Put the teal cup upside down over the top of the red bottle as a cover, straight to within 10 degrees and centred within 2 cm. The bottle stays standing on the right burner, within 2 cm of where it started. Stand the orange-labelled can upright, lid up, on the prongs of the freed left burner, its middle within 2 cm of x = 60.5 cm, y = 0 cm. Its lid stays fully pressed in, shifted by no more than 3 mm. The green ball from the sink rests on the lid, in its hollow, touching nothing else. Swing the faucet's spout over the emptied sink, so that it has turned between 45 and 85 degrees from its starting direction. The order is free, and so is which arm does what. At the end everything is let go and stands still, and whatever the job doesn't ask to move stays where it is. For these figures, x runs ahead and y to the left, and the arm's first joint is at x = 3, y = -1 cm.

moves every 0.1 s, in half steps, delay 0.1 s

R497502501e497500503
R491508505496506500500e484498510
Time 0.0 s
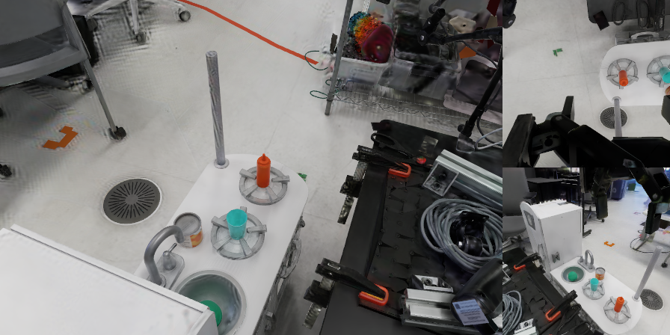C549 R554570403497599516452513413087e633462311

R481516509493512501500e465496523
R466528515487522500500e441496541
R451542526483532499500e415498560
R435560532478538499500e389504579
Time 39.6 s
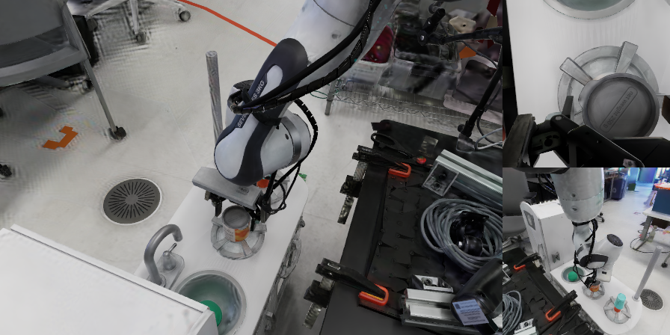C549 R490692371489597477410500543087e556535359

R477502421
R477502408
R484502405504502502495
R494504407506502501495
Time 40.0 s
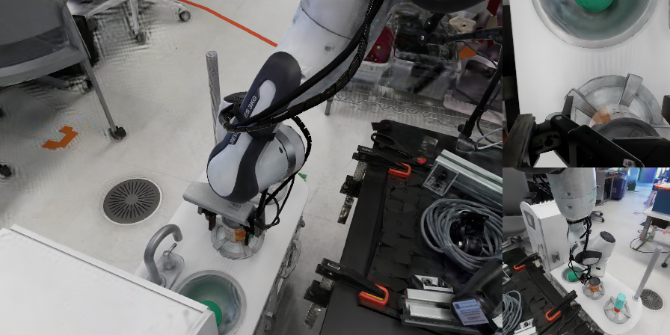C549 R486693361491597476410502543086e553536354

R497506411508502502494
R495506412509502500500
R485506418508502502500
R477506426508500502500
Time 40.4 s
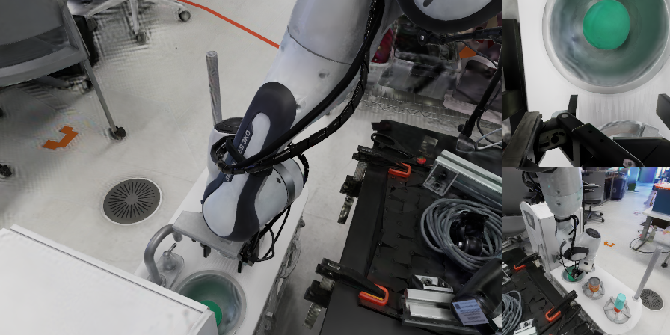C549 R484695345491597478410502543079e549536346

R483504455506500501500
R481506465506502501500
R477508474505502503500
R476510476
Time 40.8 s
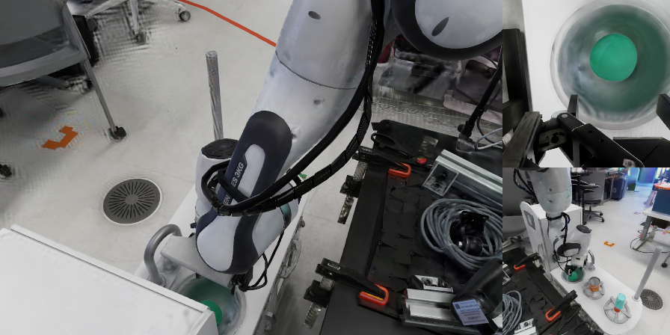C549 R481695334492598479410502543079e545537338

R480510477
R483516484
R488518488
R490518493
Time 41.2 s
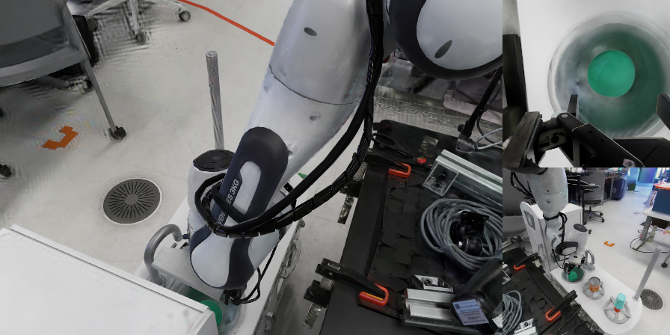C549 R478696330492598480410501543079e544538335

R492518494
R490516493
R490516493
R490516493
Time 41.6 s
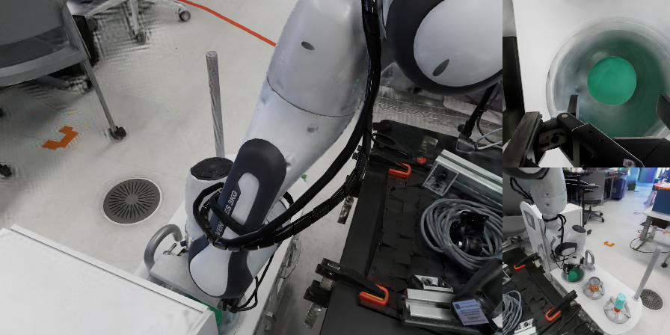C549 R477699328492598480410501543079e544541333

R493512497
R495508502e496508485
R497504505
R497502505
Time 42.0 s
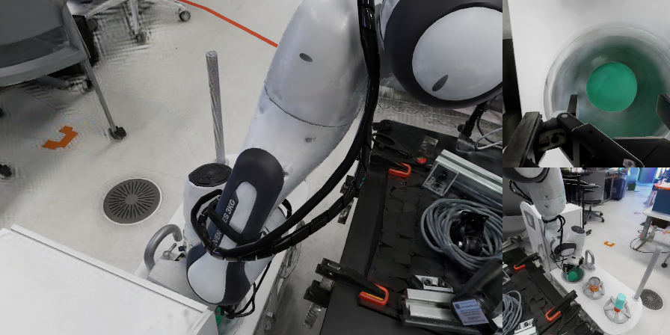C549 R476700327491598480410501544079e543542332

R500502504
R502502505
R502502505
R502500505
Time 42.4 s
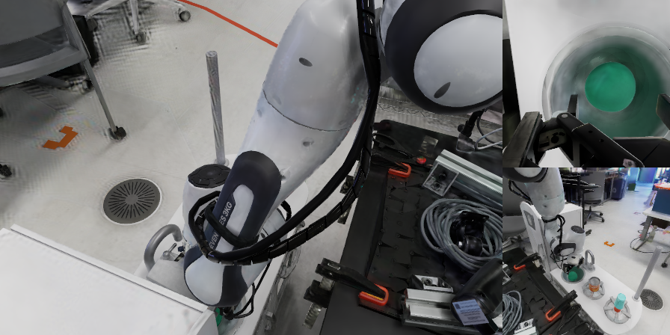C549 R476700327491598481410501544079e543542330

hold
hold
hold
hold
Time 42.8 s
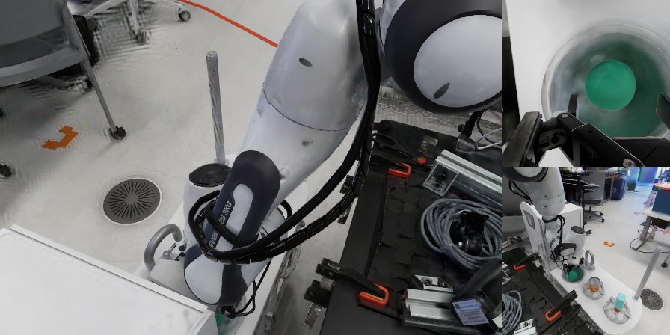C549 R476700328491598481410500543079e543543330

R495522497
R492546494
R489566491
R488578488
R488580488
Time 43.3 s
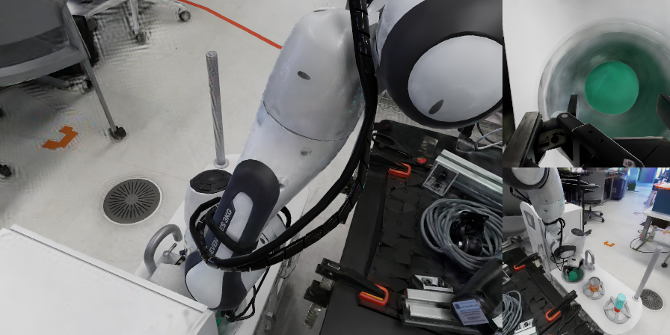C549 R476705327491598481410500543079e543547330

R489576491
R487554494
R487532499
R488514501
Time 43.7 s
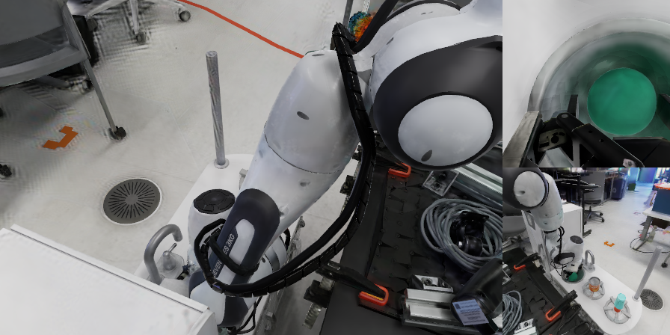C549 R476715325491598481410500543079e544557328

R490504502
R493500501501500498460
R498500499500500496460
R503502497500500496460
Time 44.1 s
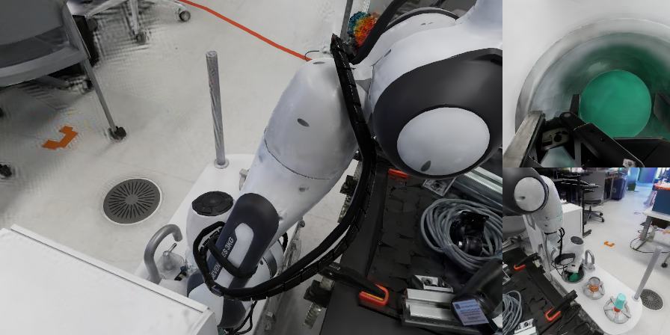C549 R474716326490598481410499543071e544559328

R505502498500502496460
R505502498501502498460
R504502500501502498460
R513474500500500500460
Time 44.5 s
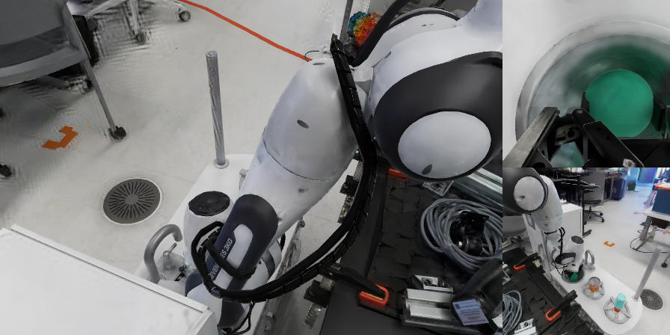C549 R474716326491598481410500543057e544559327

R522444499
R527398508
R529358518503500499490
R534332540503500497490e500316520
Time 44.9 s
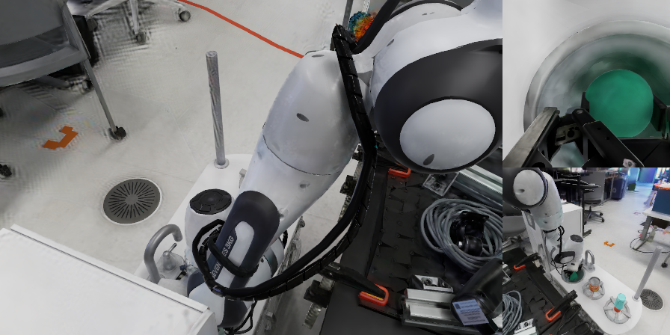C549 R475712326491598482410500543057e543554328

R536360536
R548362549504502495490
R560372561505500494490
R565370578509500491490
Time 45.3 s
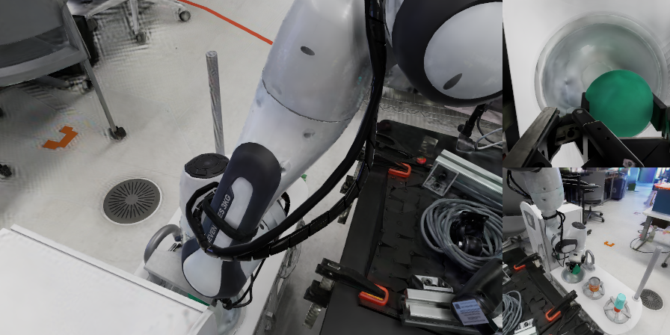C549 R475694333491599486410498544057e543537329

R567374595509500489490
R566380601511500490490
R561408597510498492490
R559436587510496493490
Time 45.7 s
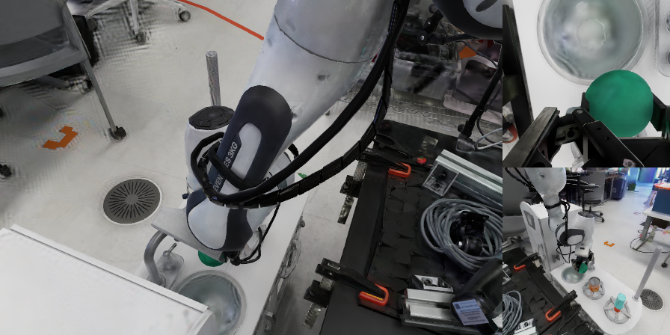C549 R481680349495600492411499546057e545523331

R548460553505494494490
R543478551504492495490
R536486550504492495490
R530486540502492496490
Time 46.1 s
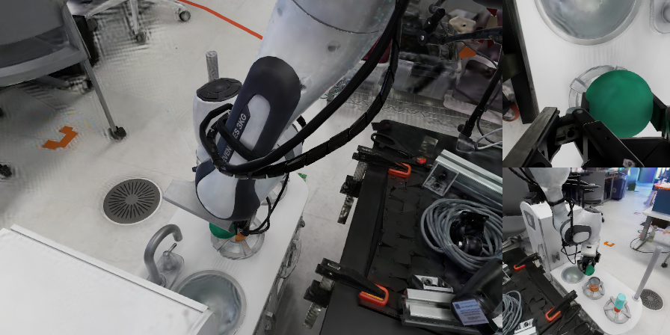C549 R486675362498600498412499547057e547518332

R526492539501492498490
R522498534501492498490
R520502533499492497490
R519506531498492499490
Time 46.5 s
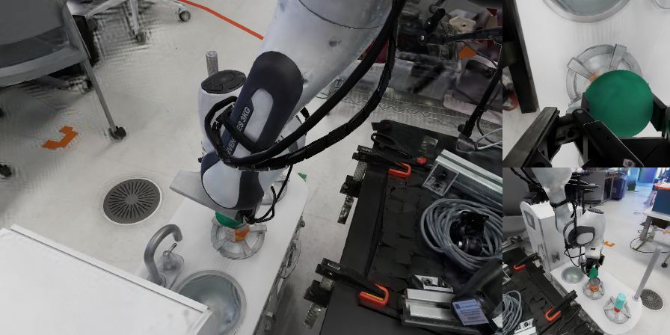C549 R489675368500600500411500547057e547518333

R512512521498492499490
R507516514497492501490e499514511
R503518508497492501490
R500520504497492501490
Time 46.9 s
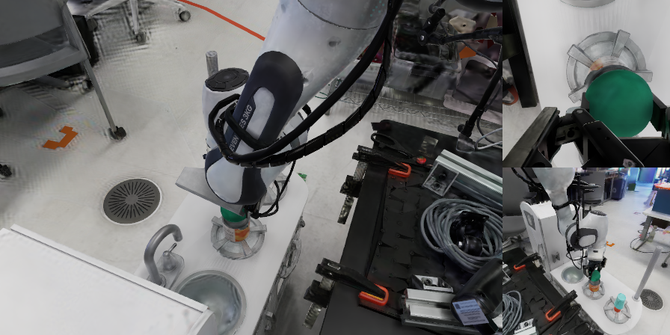C549 R491676371501600501411500546057e547520334

R499520502497494503490
R499520502497494503490
R499514502497496503490
R499508502497496503490
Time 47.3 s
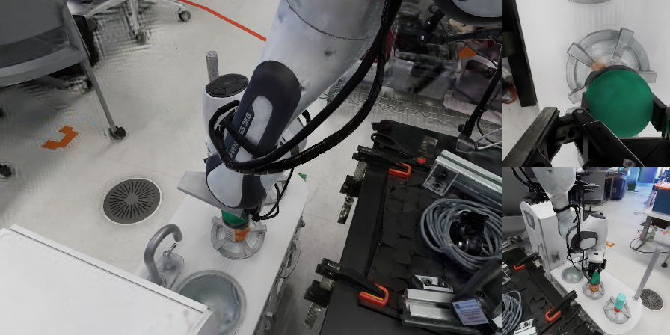C549 R491679372502600502411501545057e547522334

R497502501497496503490
R497498501497496503490
R498498499497496503490
R498498499497496503490
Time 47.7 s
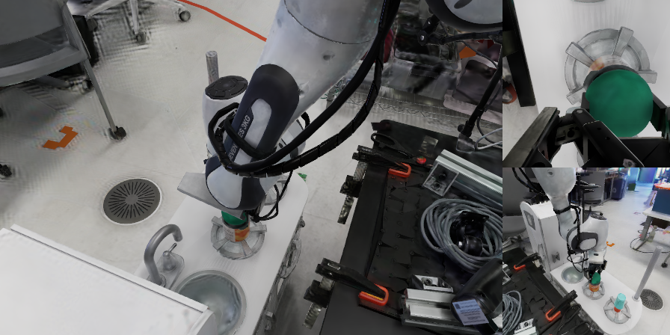C549 R491680372502600502411501545057e546523334

R501498498497496503490
hold
hold
hold
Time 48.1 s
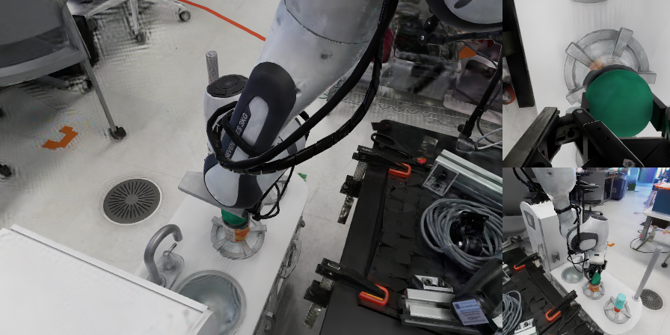C549 R491680372501600501410500544057e546523334

hold
R500498496
R500498496
hold
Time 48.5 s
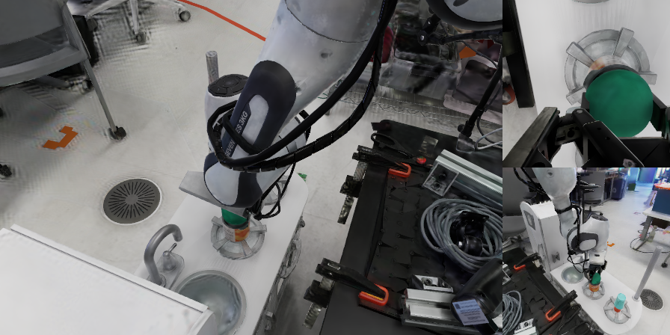C549 R491680372501600500410501544057e547523335

hold
hold
hold
hold
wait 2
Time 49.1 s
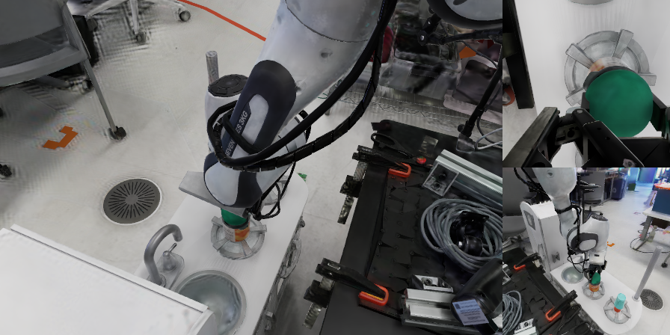C549 R491680372500600500410500544057e547523335

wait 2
R500504500
R498512504
R498512504
R498512504
R498512504500498500530
R497512503500498500530
R497512503500498500530
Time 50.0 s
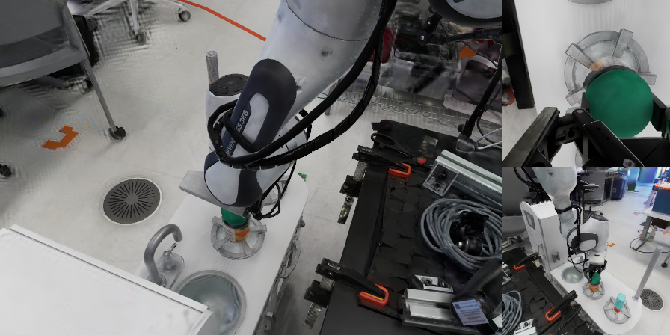C549 R491680372500600500410500544061e547523335

R497510503500500500522
R490484489502500501513
R484458473
R457452465
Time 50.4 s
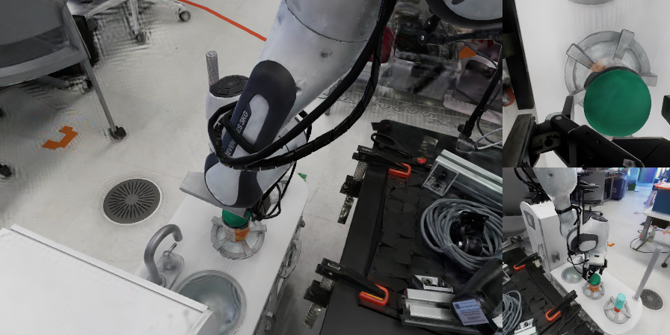C549 R491681372500600500410500544087e547523335

R434452461
R442460469
R437470473501504494500
R432478480501504494500
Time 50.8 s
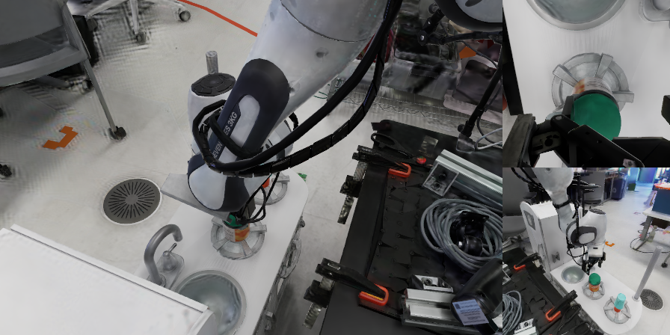C549 R481676366497600499409498542087e546522332

R444486487503504493500
R443494476503504493500
R444502463505504494500
R454506448505504494500
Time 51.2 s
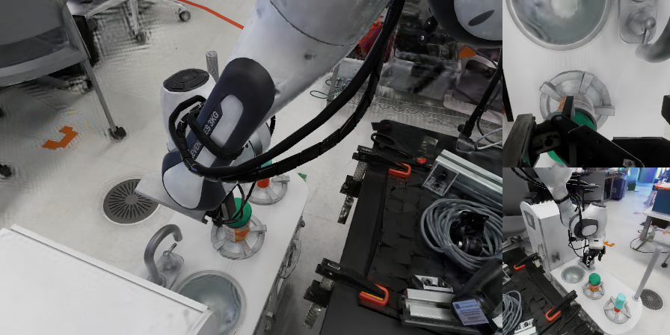C549 R472673362497600498409498542087e545523328

R465506438506504492500
R496506443506504492500
R520502452508504493500
R540500461508504493500
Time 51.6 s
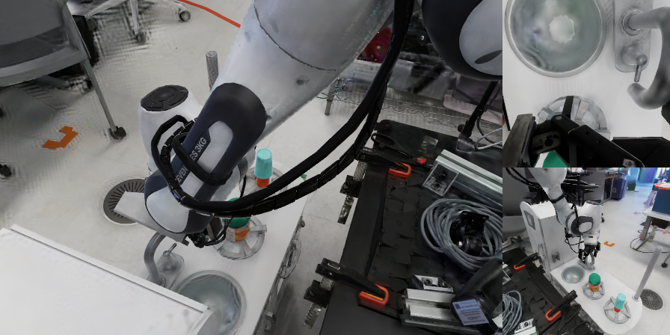C549 R466674352498600497409499542087e543526324

R553496467507504494500
R556490464506504496500
R555482457506506496500
R548476447503506497500
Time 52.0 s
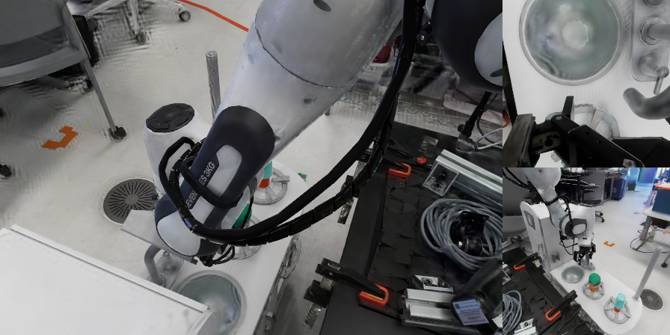C549 R472677346499600499409500541087e543525319

R544474439503506497500
R536472437501506498500
R529474441501508498500
R536450466501508498500
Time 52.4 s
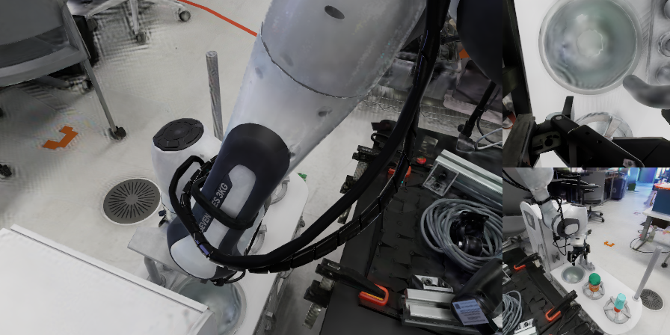C549 R475677339500600499409500541087e544522316

R541426492501508498500
R545394512501508498500
R548370524501506498500
R546372524
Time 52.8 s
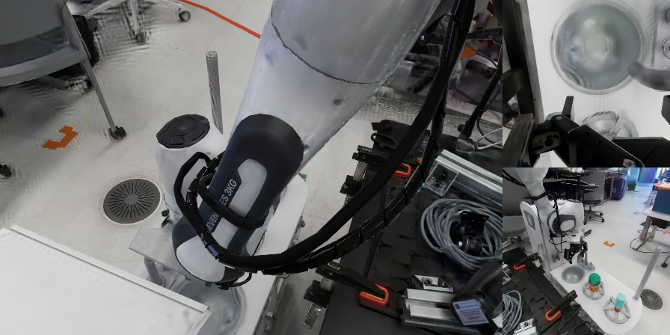C549 R478668338499600500409499542087e546514314

R549382518e551394484
R546418506e540422481
R540448499501502494500
R533470491
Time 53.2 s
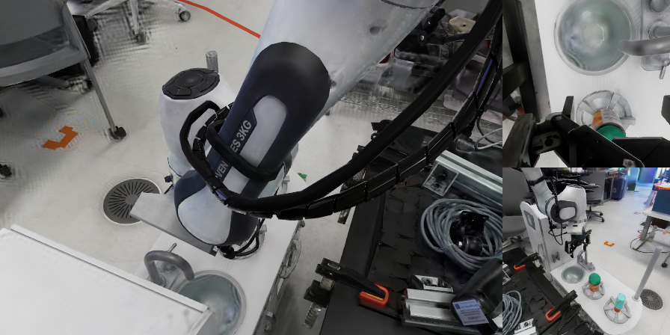C549 R480656342498600500410498543087e551504315

R527482490
R523486493
R520484496
R515482496
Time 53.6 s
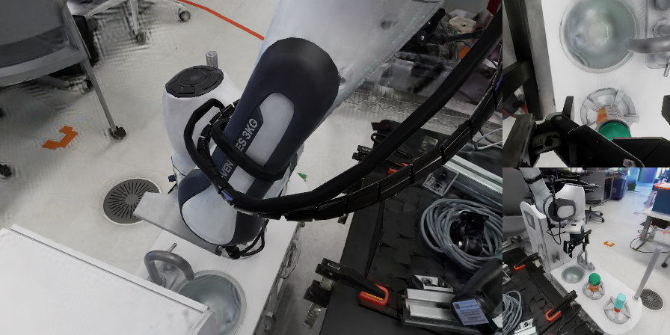C549 R482656341499600500410499543087e552502313

R509484495
R504488495
R503494499
hold
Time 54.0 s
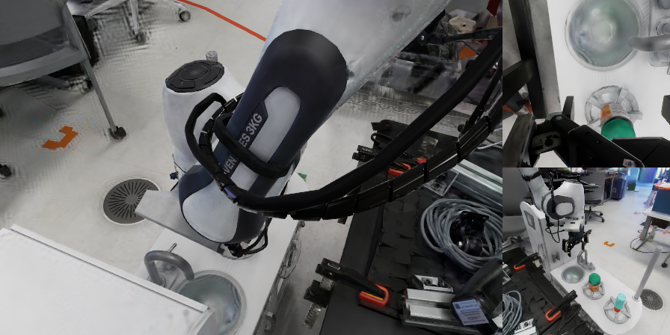C549 R484653340500600500410500543087e553501312

R499504502
R497506501
R497506501
R496504500
R496504500
R496504500
R496504500
R496504500
R496504500
R496504500
R496504500
R496504500
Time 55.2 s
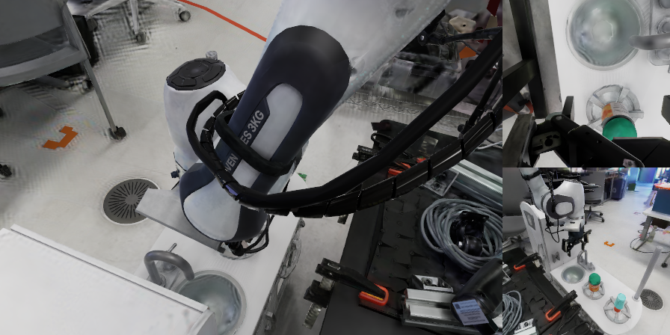C549 R484653340501600500410500544087e553500312

R497504501
R497504501
hold
hold
hold
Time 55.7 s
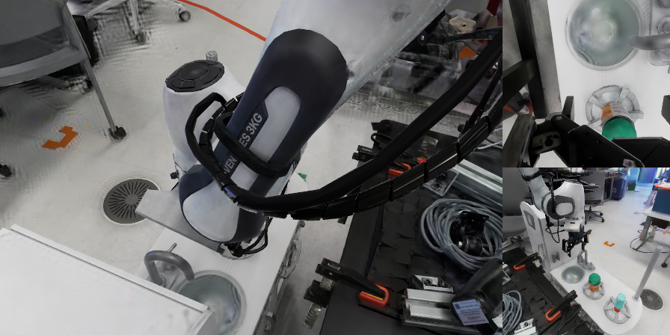C549 R484654340501600500410500544087e553501312

hold
hold
hold
hold
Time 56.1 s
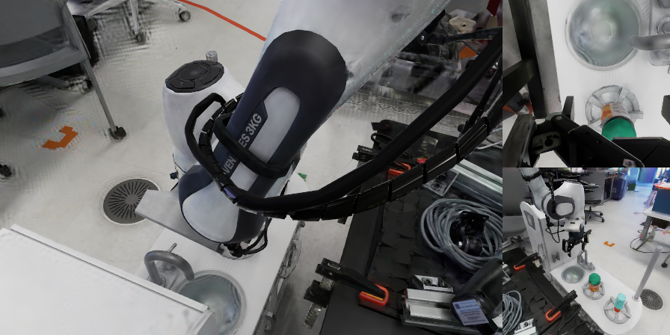C549 R484654340501600500410500544087e553501312

done
